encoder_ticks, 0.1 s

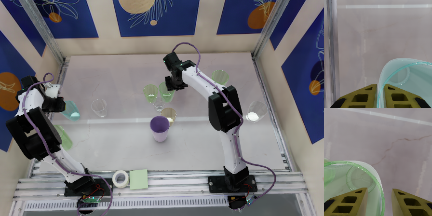R joints 28 126 108 -51 6 19, 461 -76 86, 37 9 -93, 17 -99 -3, 25. L joints 31 101 74 -45 13 30, 353 470 91, 37 -4 -93, -1 -100 3, 5. Camera -177 -15 948, 51 0 -86, -2 -100 -2
2369,3479,3278,1471,2114,2259,25,2400,3195,2888,1536,2197,2390,5

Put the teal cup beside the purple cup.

2370,3439,3297,1411,2114,2259,25,2397,3175,2934,1465,2200,2392,0
